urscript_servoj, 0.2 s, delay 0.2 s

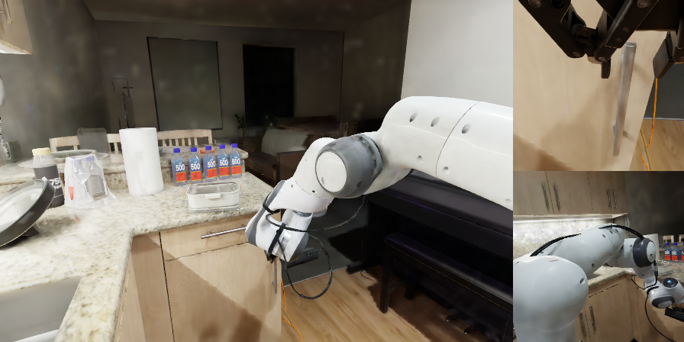R joints 6 75 -1 -76 55 186 -45, 774 -35 -236, 54 -6 -84, -7 -100 3, 48. Camera 9 418 356, 87 -42 -25, -44 -90 -3
servoj([0.1001, 1.3135, -0.0215, -1.3234, 0.9513, 3.2468, -0.7928])
rq_move(116)

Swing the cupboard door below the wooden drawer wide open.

servoj([0.1170, 1.3329, -0.0515, -1.2840, 0.9594, 3.2102, -0.7507])
rq_move(115)
